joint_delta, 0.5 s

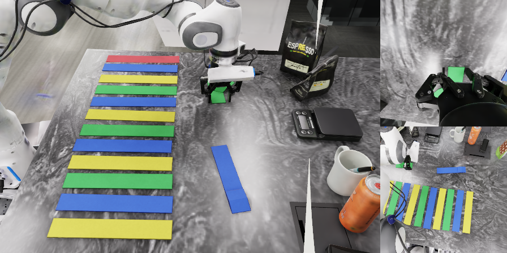R joints 6 32 0 -88 0 120 -83, 698 68 7, 0 0 -100, -100 3 0, 67. Camera 472 -766 711, 11 71 -70, 99 -14 1

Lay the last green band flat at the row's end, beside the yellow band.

R500492500490500503498446
